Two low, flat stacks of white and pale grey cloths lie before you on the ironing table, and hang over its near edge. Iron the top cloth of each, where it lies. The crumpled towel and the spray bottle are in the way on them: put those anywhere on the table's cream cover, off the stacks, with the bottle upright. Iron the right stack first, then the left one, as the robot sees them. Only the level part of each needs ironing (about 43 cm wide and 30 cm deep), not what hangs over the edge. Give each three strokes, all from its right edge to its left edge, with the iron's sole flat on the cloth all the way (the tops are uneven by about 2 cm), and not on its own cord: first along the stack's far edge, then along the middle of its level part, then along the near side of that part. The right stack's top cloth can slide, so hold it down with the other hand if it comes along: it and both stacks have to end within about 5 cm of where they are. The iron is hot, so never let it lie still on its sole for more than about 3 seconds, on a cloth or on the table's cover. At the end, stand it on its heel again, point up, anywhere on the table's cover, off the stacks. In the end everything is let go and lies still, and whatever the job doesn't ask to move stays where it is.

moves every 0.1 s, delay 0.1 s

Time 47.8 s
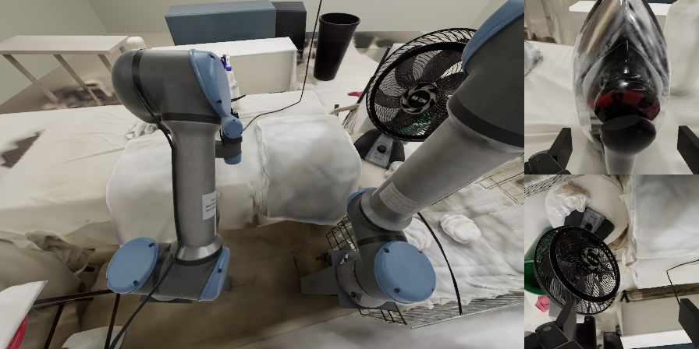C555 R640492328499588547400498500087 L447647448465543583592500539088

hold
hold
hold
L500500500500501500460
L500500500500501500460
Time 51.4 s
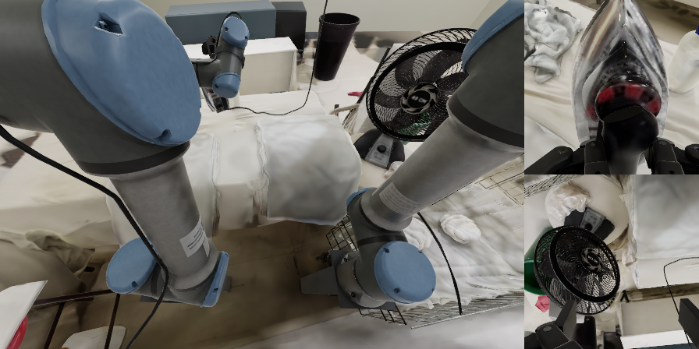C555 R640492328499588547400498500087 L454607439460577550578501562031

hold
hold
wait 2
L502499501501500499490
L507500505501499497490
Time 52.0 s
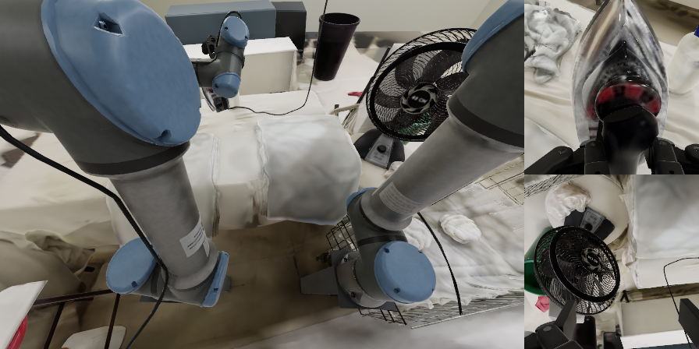C555 R640492328499588547400498500087 L454606440460576550579501562031

L515501510502498495490
L523504516502497492490
L531507520502495490490
L539507525503494487490
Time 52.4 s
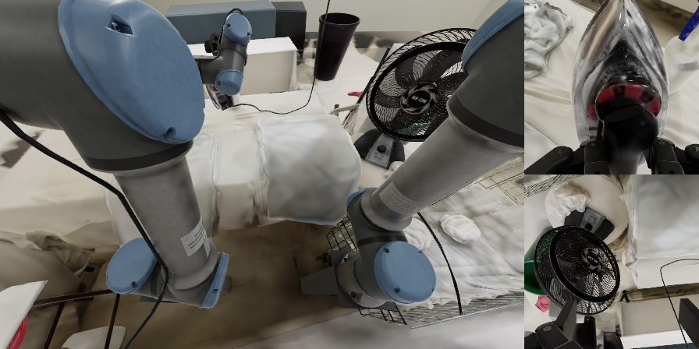C555 R640492328499588547400498500087 L460606444464578552577493564031

L547508527503492485490
L553509529503491483490
L559511529502490481490
L565512528501489480490
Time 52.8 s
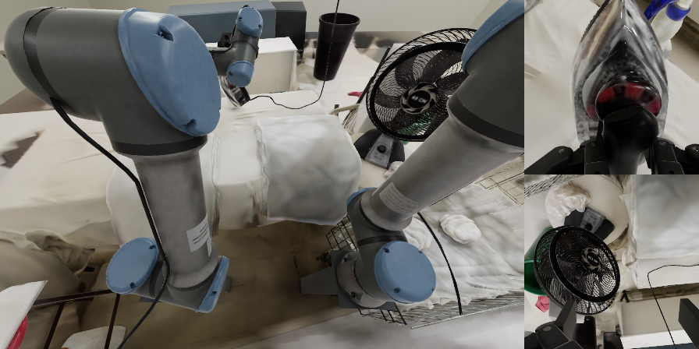C555 R640492328499588547400498500087 L477608454474582552567476571031

L570514526500488478490
L575514524499487478490
L578516521498486477490
L581516517497485477490
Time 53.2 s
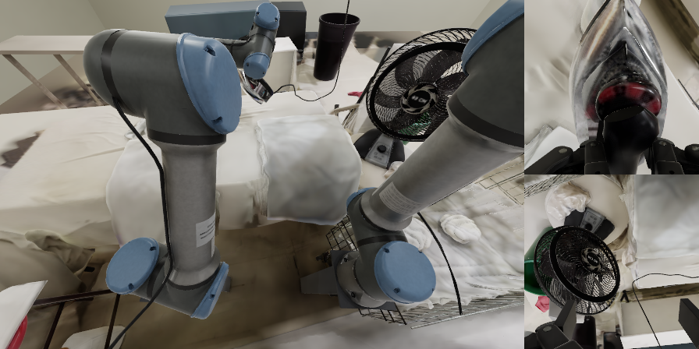C555 R640492328499588547400498500087 L502612463489586549546460579030

L582518513495484477490
L583518508494484478490
L583519503492484478490
L582520498491484479490
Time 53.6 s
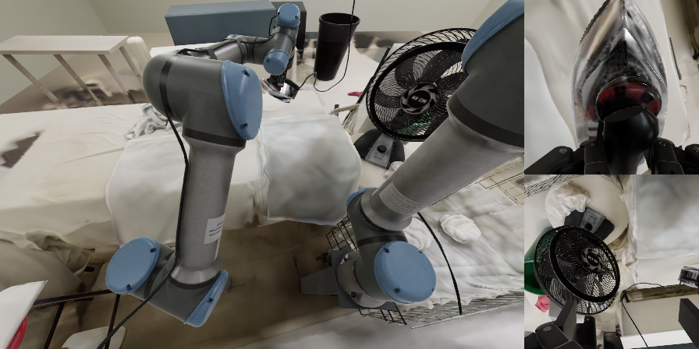C555 R640492328499588547400498500087 L532617468505590544517456588030

L579520493490484480490
L576520489489484482490
L572519485488485483490
L568519483488485484490
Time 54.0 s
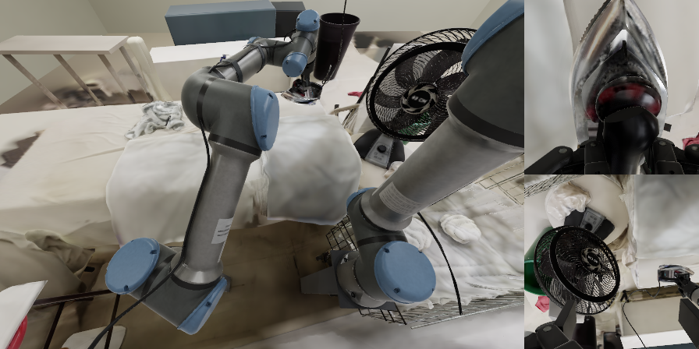C555 R640492328499588547400498500087 L560623465520591536489466593030

L563518480488486486490
L557517479488487488490
L551515478488489489490
L543515479489490491490
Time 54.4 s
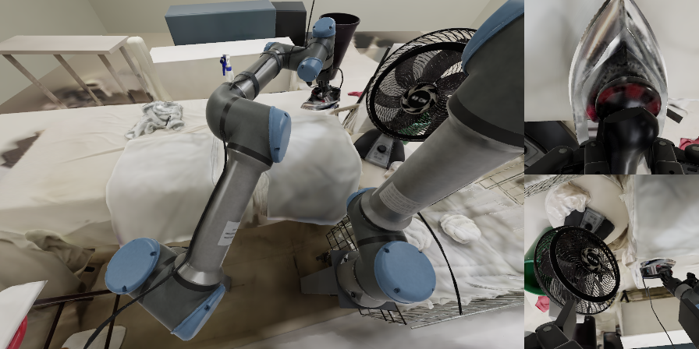C555 R640492328499588547400498500087 L582628458530591527468484593030

L536513481490491492490
L529511484492493494490
L521509487494495496490
L513507491496497498490
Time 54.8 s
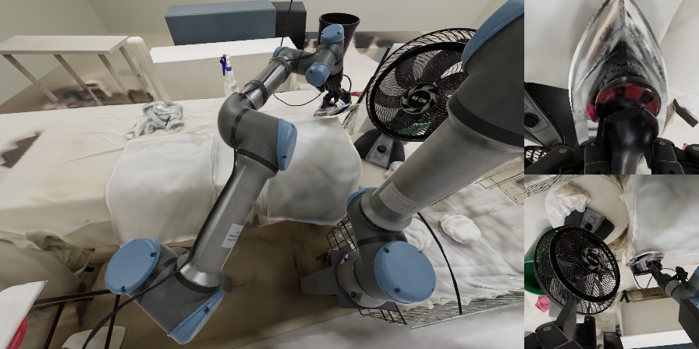C555 R640492328499588547400498500087 L594631452537591520457497590030

L506505496
L502504498
L501503499
L501504498
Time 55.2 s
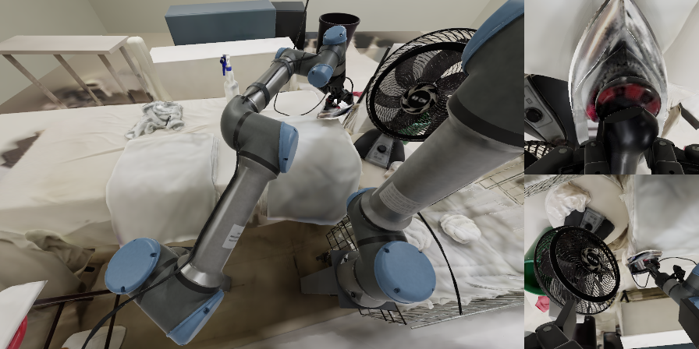C555 R640492328499588547400498500087 L597632451537591519455500589030

L501502499
L501503499
L501502499
hold
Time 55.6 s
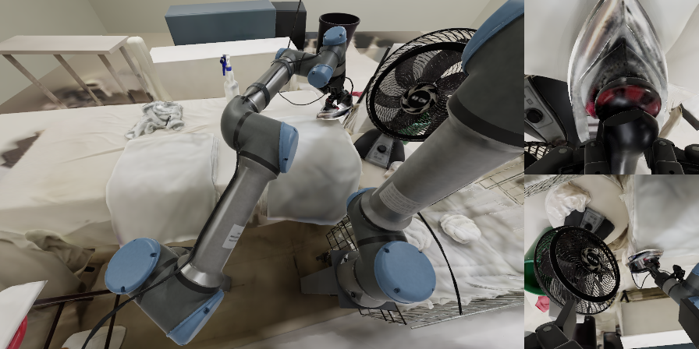C555 R640492328499588547400498500087 L597632451537591519455500589030

hold
hold
hold
hold
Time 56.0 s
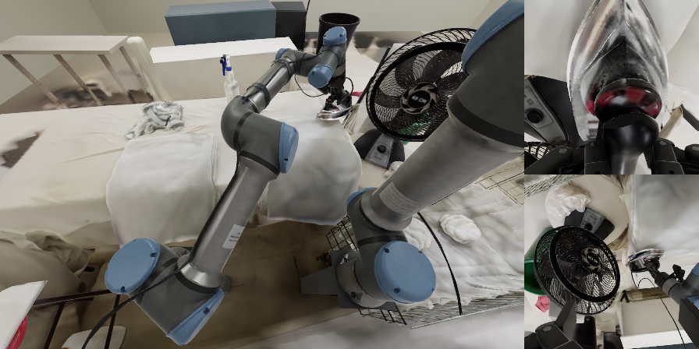C555 R640492328499588547400498500087 L597632451537591518455500589030

hold
hold
hold
hold
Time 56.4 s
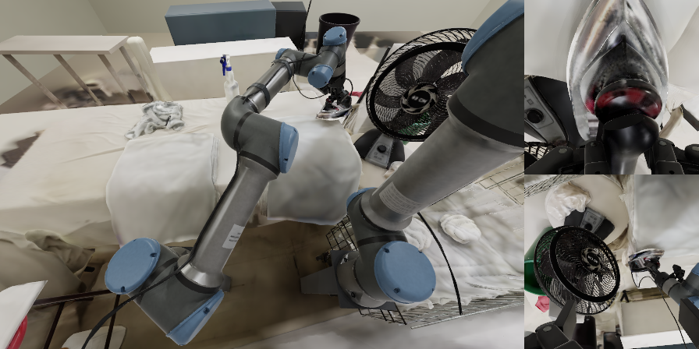C555 R640492328499588547400498500087 L597632451537591518455500589030

hold
hold
hold
hold
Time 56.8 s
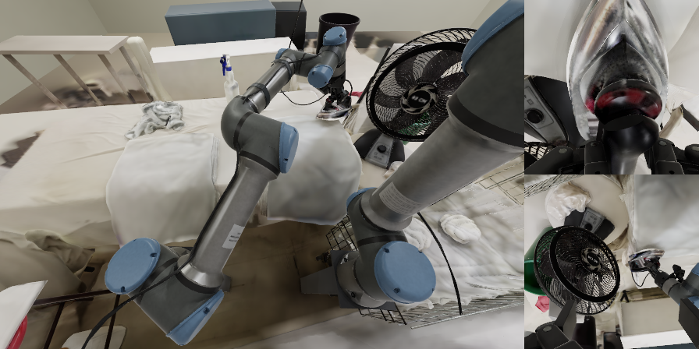C555 R640492328499588547400498500087 L597632451537591518455500589030

hold
hold
hold
hold
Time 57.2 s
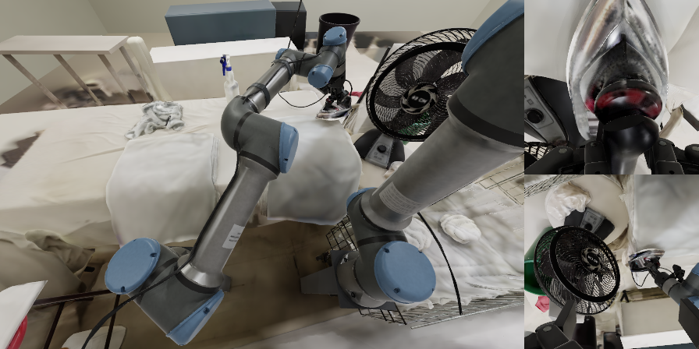C555 R640492328499588547400498500087 L597632451537591518455500589030

hold
hold
hold
hold
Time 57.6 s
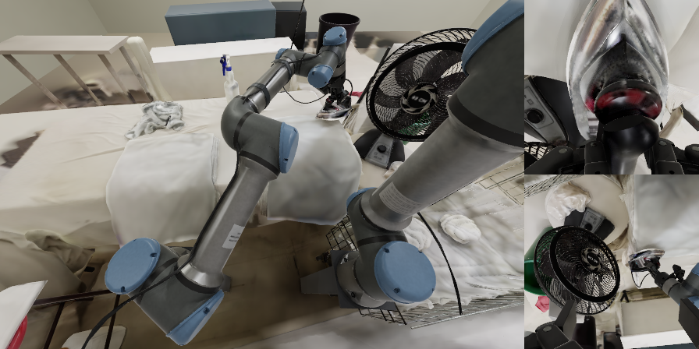C555 R640492328499588547400498500087 L597632451537591518455500589030

hold
hold
hold
hold
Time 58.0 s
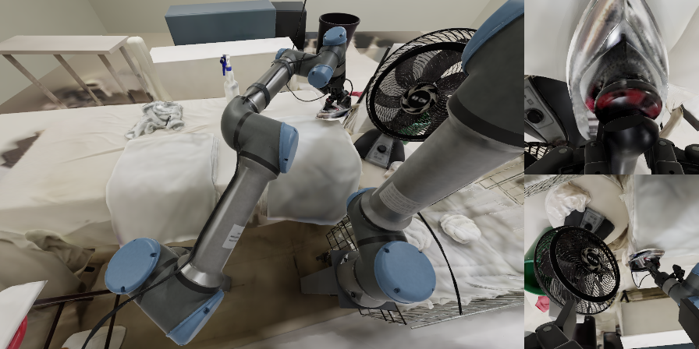C555 R640492328499588547400498500087 L597632451537591518455500589030

hold
hold
hold
hold
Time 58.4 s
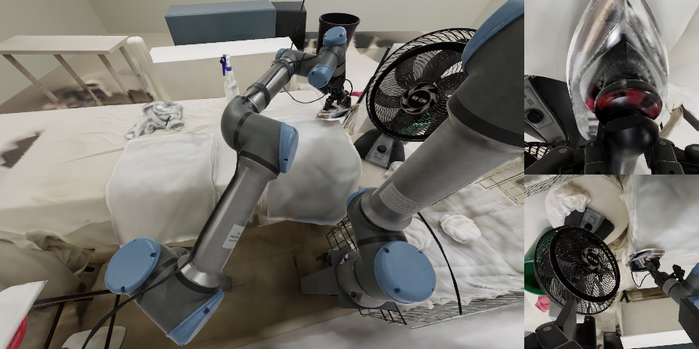C555 R640492328499588547400498500087 L597632451537591518455500589030

hold
hold
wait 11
L502506500501500498490
L504511501503499495490
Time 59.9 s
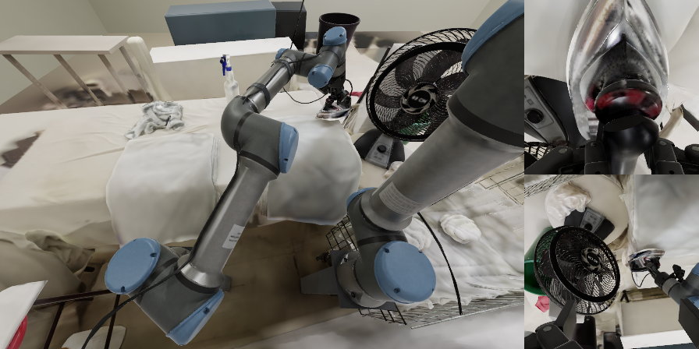C555 R640492328499588547400498500087 L597633451538591519455500589030

L504512500503499494490
L506505502503498494490
L508505504503497496490
L509506504503497496490
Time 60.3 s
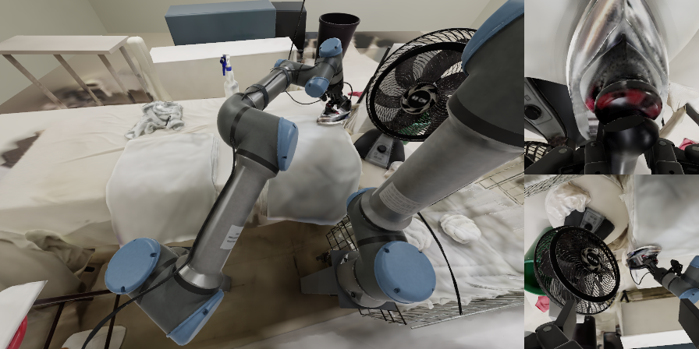C555 R640492328499588547400498500087 L599638451543588522454500589030

L510507502503497496490
L509507501503498495490
L505504501502498496490
hold
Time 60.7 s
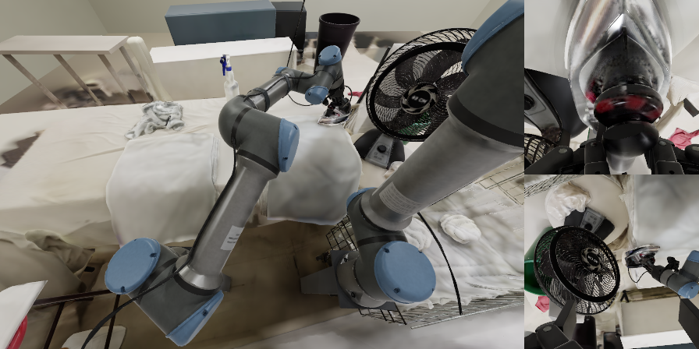C555 R640492328499588547400498500087 L602640452547584527451499587030

L494501498497502503490
L489500497495503507490
L484500498494504506490
L482500501495504502490
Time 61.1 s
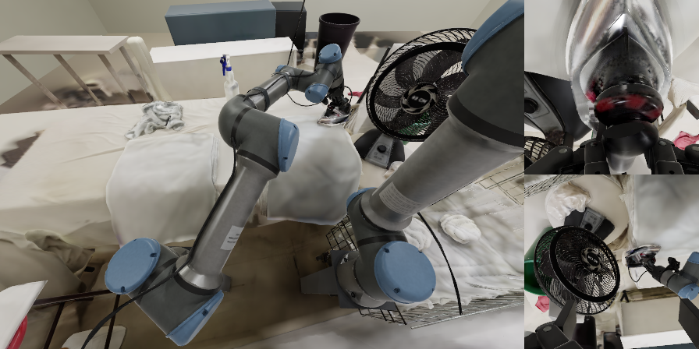C555 R640492328499588547400498500087 L601640451544587523453500588030

L481500501496504499490
L480500500496504499490
L480500500496504500490
L481500500496504500490
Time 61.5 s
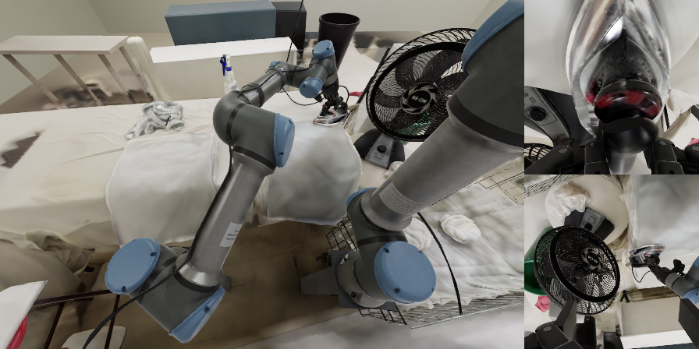C555 R640492328499588547400498500087 L595639451546587516458505591030

L481500500496504500490
L484499500497503499490
L484499499498504500490
L483499499499504500490
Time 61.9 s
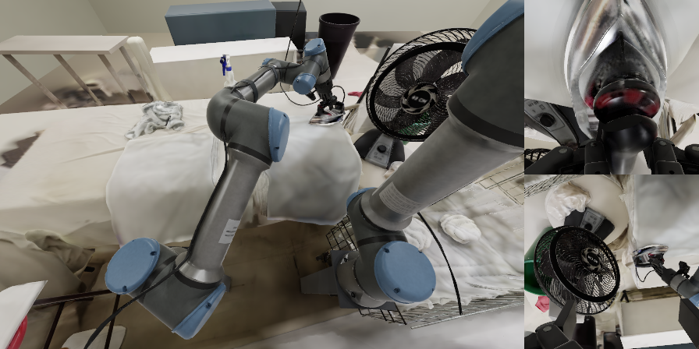C555 R640492328499588547400498500087 L590640450547588510462509592030

L481499498499504500490
L481498498499504500490
L481498498500504500490
L481498498500505500490
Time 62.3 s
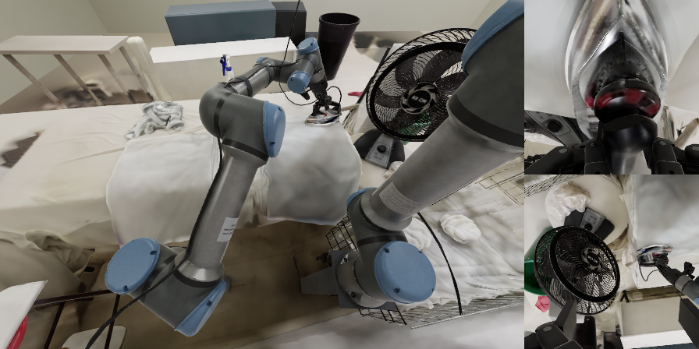C555 R640492328499588547400498500087 L584639449548588507468510594030

L482498498500504500490
L482498499499504500490
L487498499
L486498499500503500490
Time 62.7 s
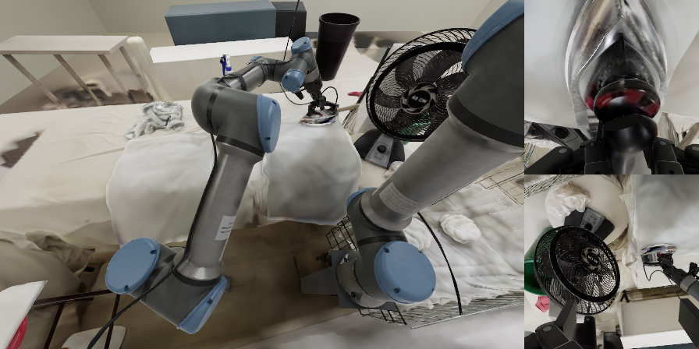C555 R640492328499588547400498500087 L578639449548588504473510596030

L486498498500503501490
L482498498500504501490
L482498499500503500490
L481498498500504500490
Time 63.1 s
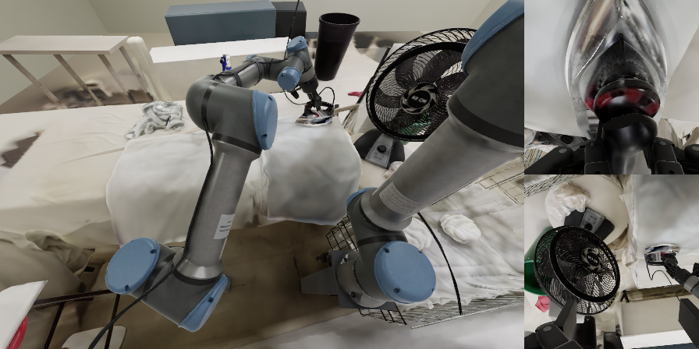C555 R640492328499588547400498500087 L573639448548588502477510597030

L481497499500504500490
L481497498500504500490
L482497498500503500490
L487497499
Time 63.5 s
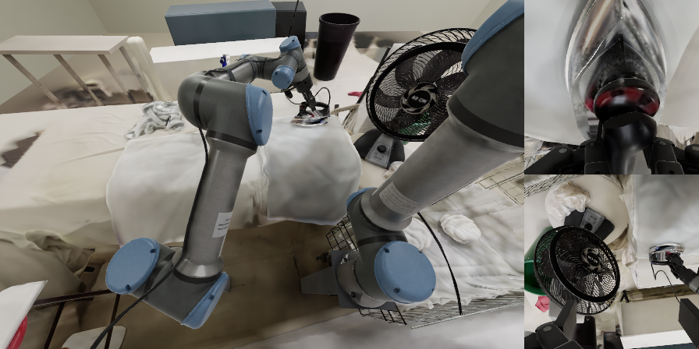C555 R640492328499588547400498500087 L567639447548588500482510598030

L487497499500502500490
L486498499
L482498498500503500490
L482498499
